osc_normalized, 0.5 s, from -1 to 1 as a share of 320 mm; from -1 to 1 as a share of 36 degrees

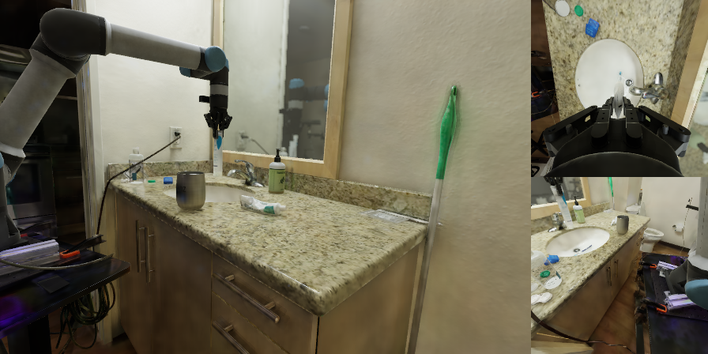R 670 -224 230, 0 0 -100, 94 -34 -1, 18. Camera -273 -846 222, 91 39 -15, 40 -92 4

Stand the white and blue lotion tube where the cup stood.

[0.171, 0.393, -0.080, 0.005, -0.004, -0.059, 1.00]
